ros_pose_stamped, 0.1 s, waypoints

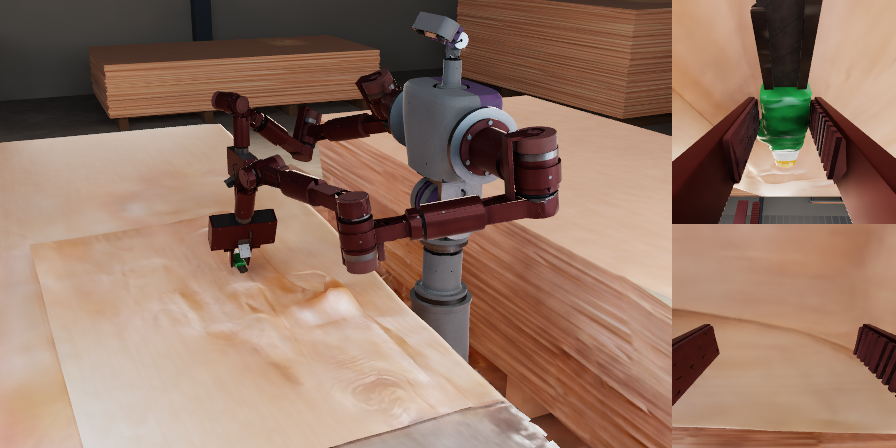R 405 -480 95, 1 -1 -100, 8 -100 1, 92. L 491 -179 51, -1 -47 -88, 100 -2 0, 33. Camera 894 1679 837, -32 -88 -34, -94 34 0
right_pose: {position: {x: 0.4047, y: -0.4805, z: 0.0947}, orientation: {x: 0.999, y: 0.038, z: 0.003, w: 0.003}}
right_gripper: {position: 0.0920}
left_pose: {position: {x: 0.4909, y: -0.1788, z: 0.0506}, orientation: {x: 0.691, y: 0.680, z: -0.175, w: 0.170}}
left_gripper: {position: 0.0327}

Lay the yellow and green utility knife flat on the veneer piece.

right_pose: {position: {x: 0.4047, y: -0.4807, z: 0.0949}, orientation: {x: 0.999, y: 0.034, z: 0.003, w: 0.002}}
left_pose: {position: {x: 0.4911, y: -0.1824, z: 0.0267}, orientation: {x: 0.688, y: 0.682, z: -0.176, w: 0.171}}
left_gripper: {position: 0.0000}
